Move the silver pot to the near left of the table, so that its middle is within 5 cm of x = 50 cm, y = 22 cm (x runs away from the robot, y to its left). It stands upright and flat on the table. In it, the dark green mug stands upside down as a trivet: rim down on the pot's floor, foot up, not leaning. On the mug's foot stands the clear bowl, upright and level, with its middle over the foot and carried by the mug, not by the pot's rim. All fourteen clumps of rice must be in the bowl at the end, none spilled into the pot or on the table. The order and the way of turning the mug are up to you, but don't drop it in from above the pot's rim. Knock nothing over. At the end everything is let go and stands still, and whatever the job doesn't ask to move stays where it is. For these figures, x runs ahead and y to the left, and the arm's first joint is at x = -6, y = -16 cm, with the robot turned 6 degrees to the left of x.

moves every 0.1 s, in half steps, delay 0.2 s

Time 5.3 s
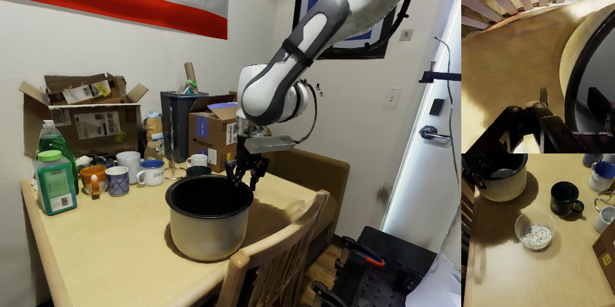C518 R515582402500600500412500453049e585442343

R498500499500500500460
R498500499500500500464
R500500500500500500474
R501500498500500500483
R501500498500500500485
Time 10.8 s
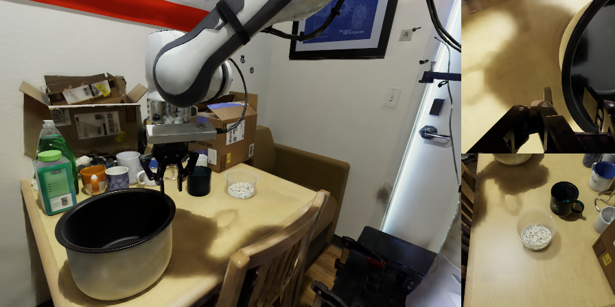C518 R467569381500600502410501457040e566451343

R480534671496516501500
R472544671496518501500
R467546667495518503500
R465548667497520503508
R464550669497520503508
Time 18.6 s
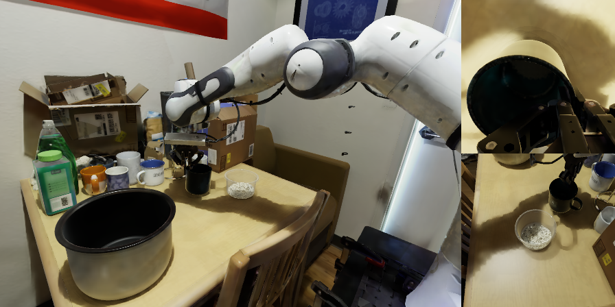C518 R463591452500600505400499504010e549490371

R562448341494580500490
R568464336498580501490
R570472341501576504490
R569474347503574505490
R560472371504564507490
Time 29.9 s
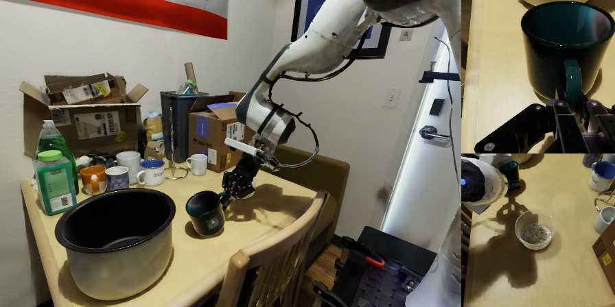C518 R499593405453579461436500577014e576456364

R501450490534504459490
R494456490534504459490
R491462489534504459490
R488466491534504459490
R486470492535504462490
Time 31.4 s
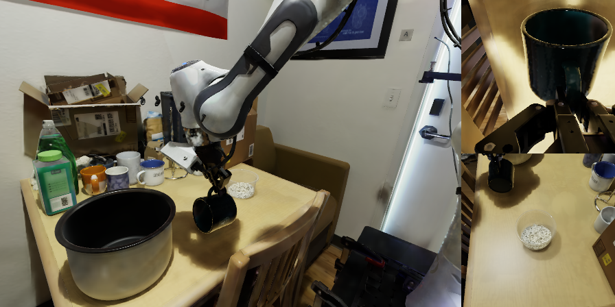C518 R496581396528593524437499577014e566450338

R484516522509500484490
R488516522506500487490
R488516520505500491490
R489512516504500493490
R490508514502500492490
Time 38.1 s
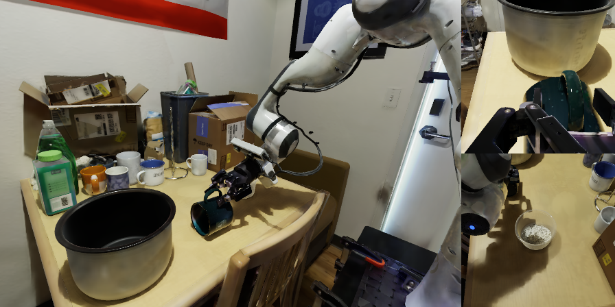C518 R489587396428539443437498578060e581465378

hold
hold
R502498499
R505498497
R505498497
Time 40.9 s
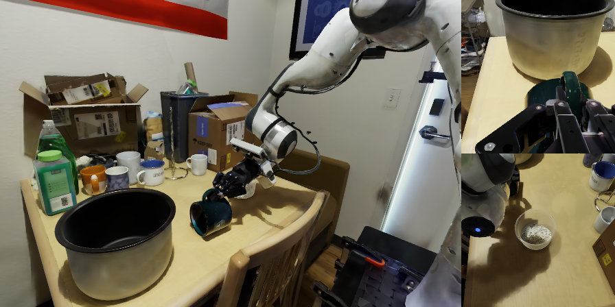C518 R489586397428537441437500577014e581464377

R486370484536490460490
R481324480544488452490
R471296476552488448490
R469288469556488447490
R460314456558490447490
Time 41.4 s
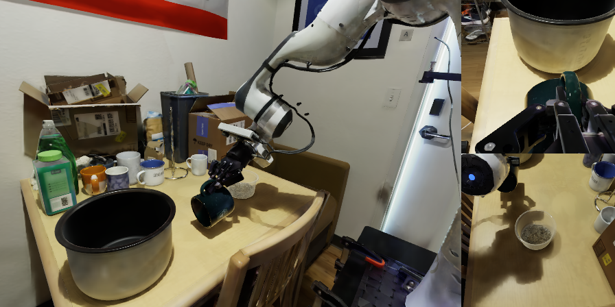C518 R486573395445565447431501573014e582453362

R454346448557490449490
R436390437557492451490
R418422434556492453490
R396446432556490455490
R384460431556490455490
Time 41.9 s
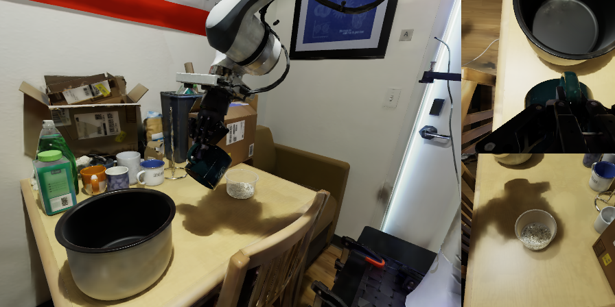C518 R478549383478594475424500565014e584442340

R371476427548492459490
R365488426539496463490
R362506429526500472490
R361516433518502480490
R377520448508504486490
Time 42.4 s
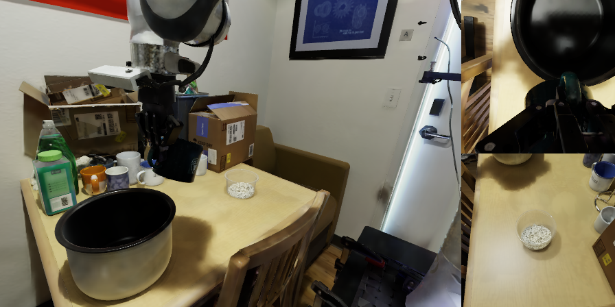C518 R458547364502600506419498559014e571447337

R393518460505506491490
R420506480502506492490
R443494495502506492490
R467482508502504492490
R481474516502504494490
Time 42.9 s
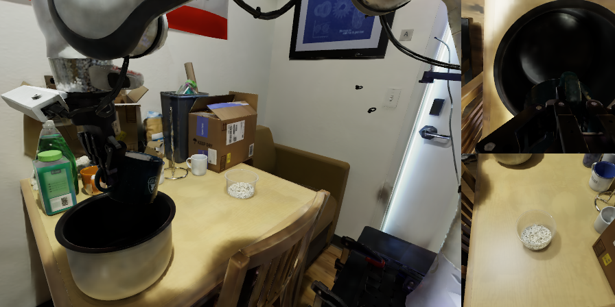C518 R441555352505599509419499558014e555457339

R491472518504504495490
R495472517504504495490
R498474516504504495490
R500474516504504493490
R498476514504504495490
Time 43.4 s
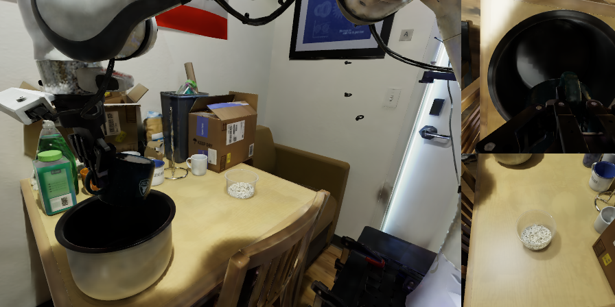C518 R438555352505599509419499559014e552460339

R497480512
R496488507
R499496504
hold
hold
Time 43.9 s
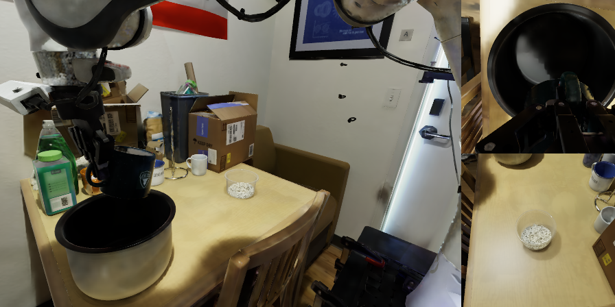C518 R438551353507599510420500560014e551461339

hold
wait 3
R502514501
R502528499
R501558498
R499584498
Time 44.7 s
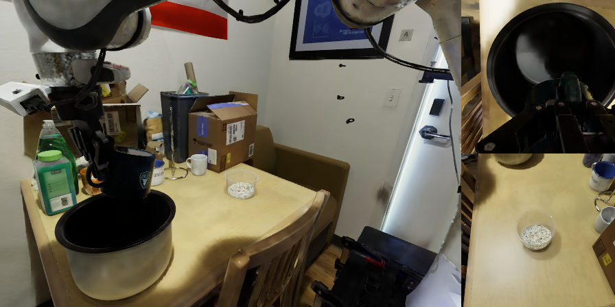C518 R438552354508599510420500560014e550462339

R497600497
R495608496
R495608496
R495606496
R497578497
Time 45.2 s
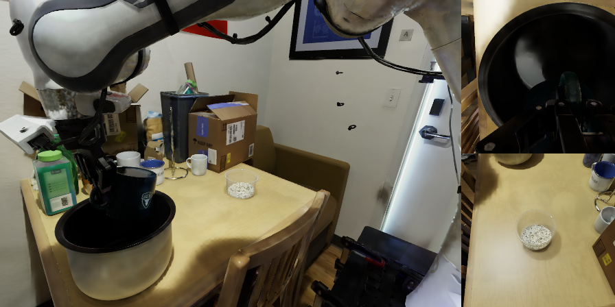C518 R438568353510599510420502560014e547466340

R497578495
R497580495
R497590495
R497572495
R499568496
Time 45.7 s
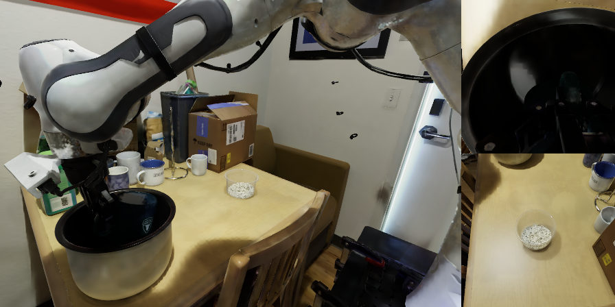C518 R438582353510599510420502560014e543471341

R497564497
R495556495
R493550494
R492544492
R490540491
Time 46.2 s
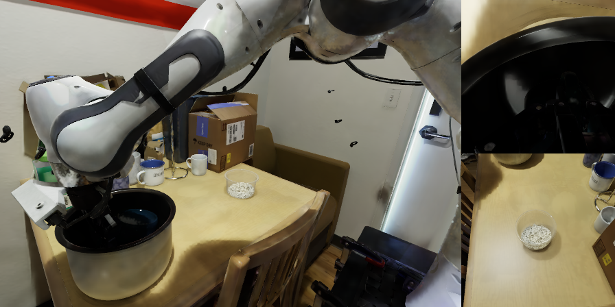C518 R438595353510599510420502560014e540476341

R492530492
R490538491
R490542491496500505490
R490548491496500505490
R491544494496500505490
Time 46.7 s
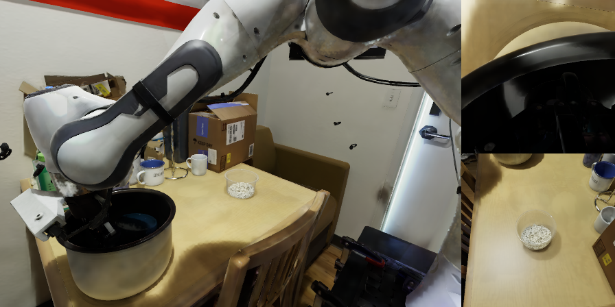C518 R438598352510599512420501560014e538478340

R493544496
R495544496
R495546496
R495546496
R495540496
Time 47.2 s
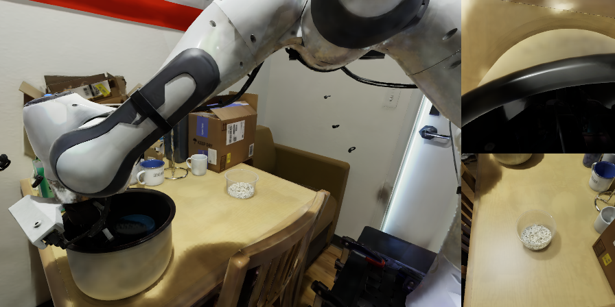C518 R437601351509599511420501560014e537480340

R494534498
R496528499
R496526499
R496524499
R497522497
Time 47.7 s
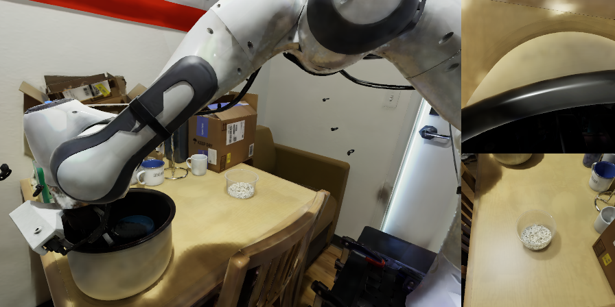C518 R437603351509599511420501560014e536482340

R497520497
R499516498
R502510499
R504508499
R505508497
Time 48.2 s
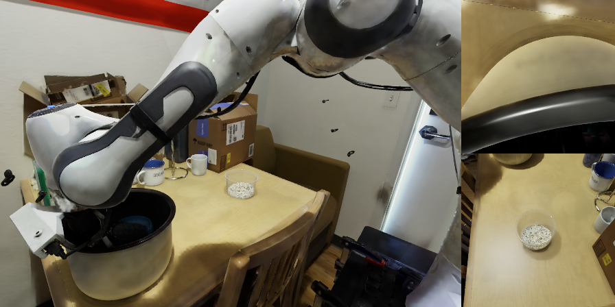C518 R436605351508599511420500560014e536482340

R505508497
R505508497
R505508497
R505508497
R505508497
R505508497
R505508497
R502504499
R501500498
R501500498498500499519
R501500498498500499519
R501500498498500499519
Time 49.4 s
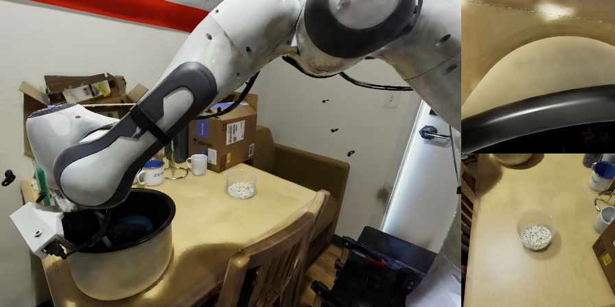C518 R435605351507599511420499560014e536483341

R502496499498500499510
R501488498
R501486498
R501486498
R501486496
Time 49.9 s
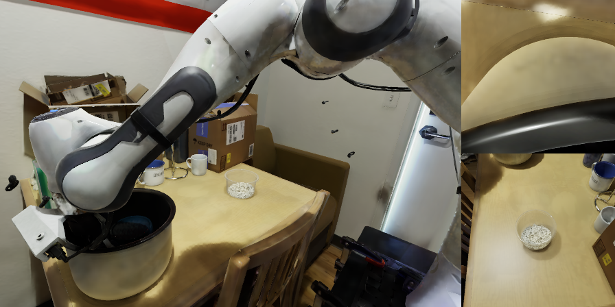C518 R435607351507599511420499560033e536483341

R503486497
R503490497
R505494497
R507498498
R509490496
R509482496
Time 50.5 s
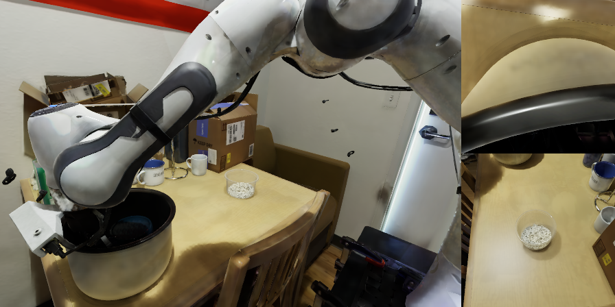C518 R434605351506599510420499560033e536482341

R509452496
R507426496
R509388496
R509358496
R513338497
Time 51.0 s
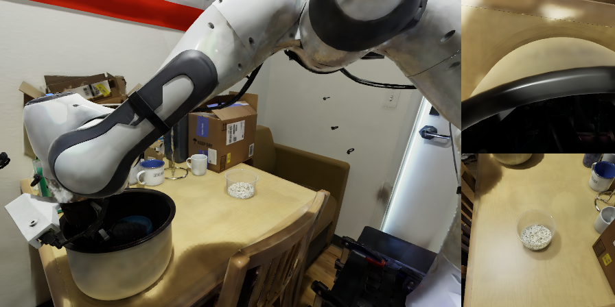C518 R434597350506599510420499560033e539478340

R515332498
R515350500
R512374501
R508414502
R503446503
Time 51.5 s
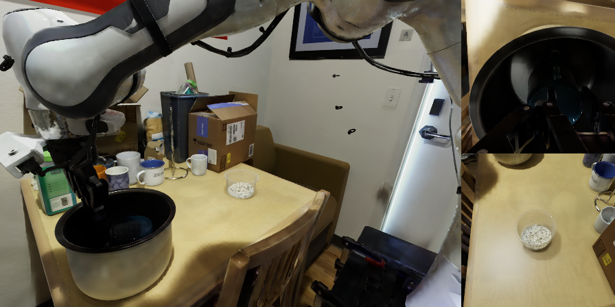C518 R435567349506599510420499560033e545467338

R499476504
R496494505
R496502505
R495504505
R495504505
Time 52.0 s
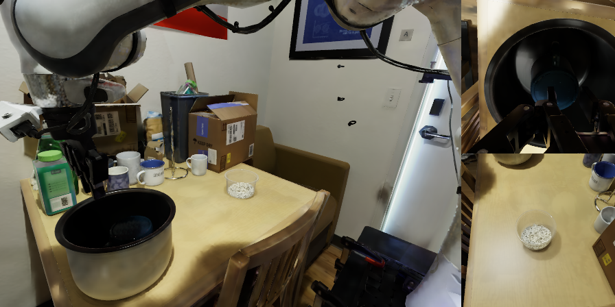C518 R436559349507599510420499560033e548463337

R495504505
R493504502
R493504502
R494506500
R494504500
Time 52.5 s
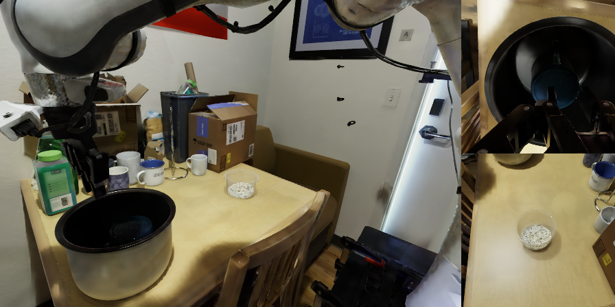C518 R436559350507599510420500560033e548464337

R496502499
hold
hold
hold
hold
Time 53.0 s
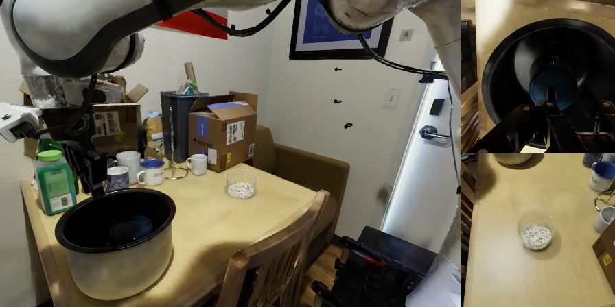C518 R435560350507599510420500560033e547465337

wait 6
R509500513500498500500
R516502525
R534506557496490501500
R553510587493486502500
R577514620490480506500
R592514641489476509500
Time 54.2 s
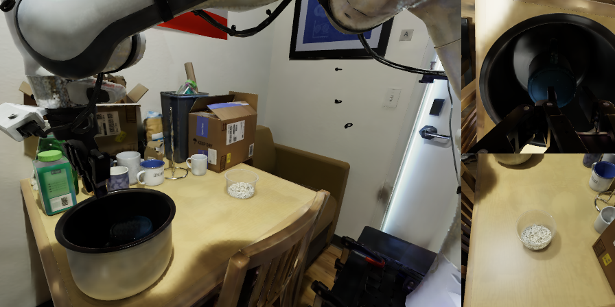C518 R437561355508599509418502557033e549464339

R605516649491474512500
R609518646491474512500
R611522640493474511500
R608526637495474511500
R604532634495476509500
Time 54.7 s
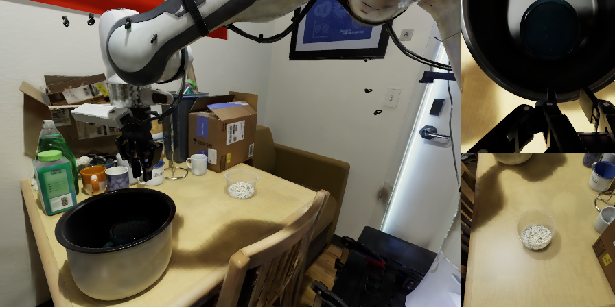C518 R453564384505600502410503543033e558459349

R602536634498478508500
R600540635500480506507
R596542636500482506507
R592546635502482507509
R587552638502482507505
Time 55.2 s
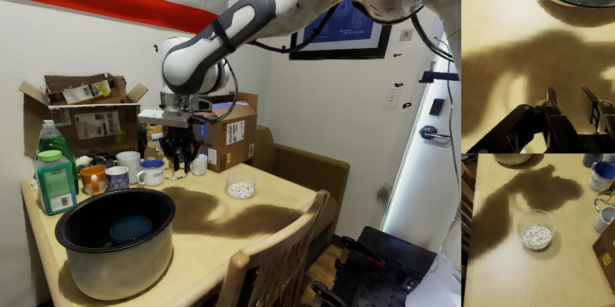C518 R471571412503600499405503531037e565458357

R584556639502482507505
R582560640500484506500
R577558643500484506500
R570556646502484507500
R555550631502486507505
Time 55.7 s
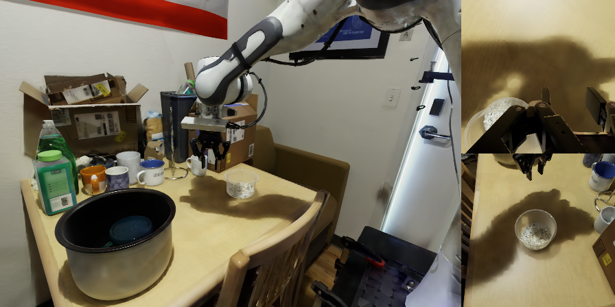C518 R490579437503600499402503520044e569461367

R543544615503488505505
R524534585503490505500
R510526561503492505500
R500516537503496505500
R496510524
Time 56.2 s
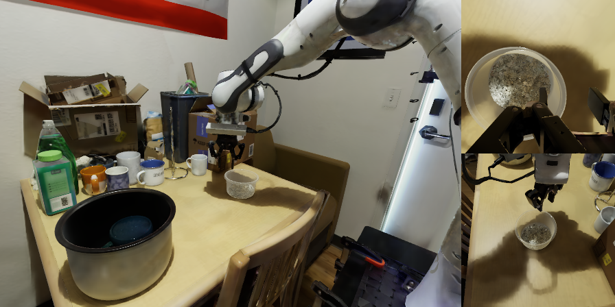C518 R500586455502600499401502513049e571467375

R496506515
R497504512
R497506512
R497506510
R497506510
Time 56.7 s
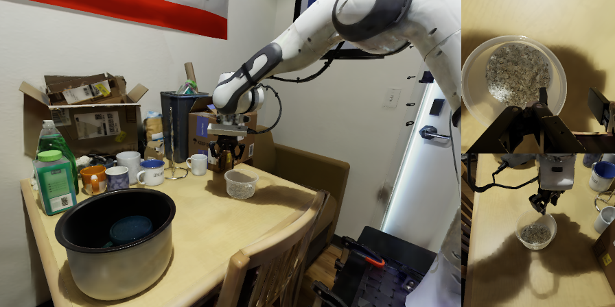C518 R500587458501600499401501512049e571469377

R499506510
R500504508
R501502504
hold
hold
hold
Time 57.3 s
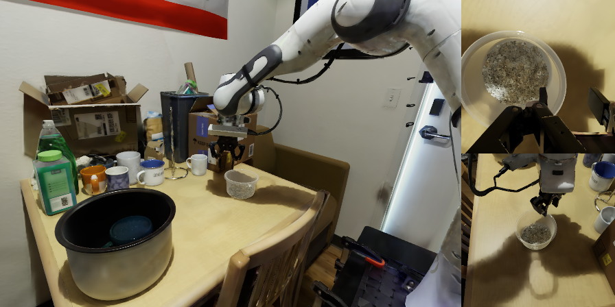C518 R500588459500600500401500512049e571470378

hold
R500512500
R501526504
R501540504500500500495
R501546504500500500495
R501544504
R499538504
R499528504
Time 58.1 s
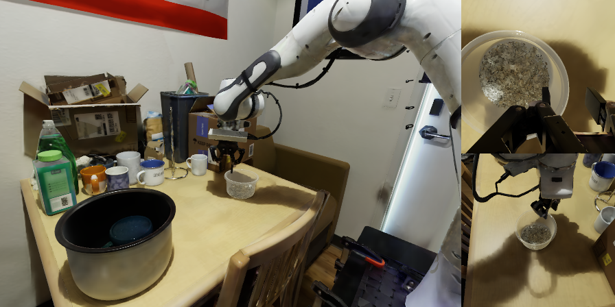C518 R501593459500600500401500512044e570472379

R499522504
R499520504
R499520504
R499520504
R499516504
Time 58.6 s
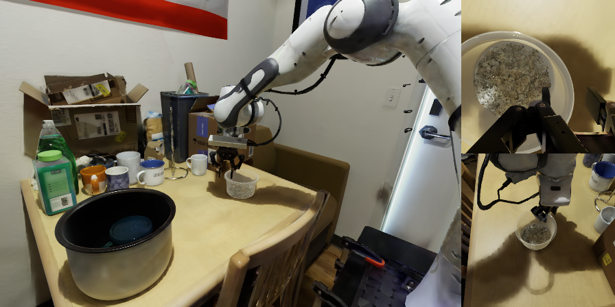C518 R501598459499600500401499512044e569475380

R499510502
R499504502
hold
hold
hold
